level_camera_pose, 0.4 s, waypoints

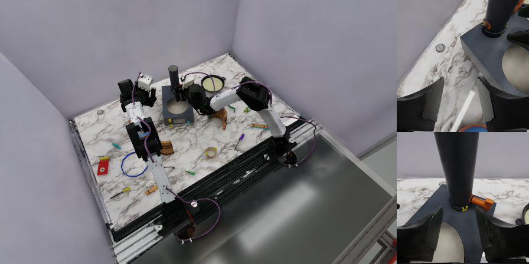R -104 814 800, -57 5 82, 82 -1 57, 64. L -262 823 754, 35 41 84, 90 11 -43, 63. Camera 940, 0 85 53, 100 0 0
R474703450443505582582499557064 L434706438535541584590511457063

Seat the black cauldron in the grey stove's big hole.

R474697449445499584584501555064 L434706438535541584590511457064
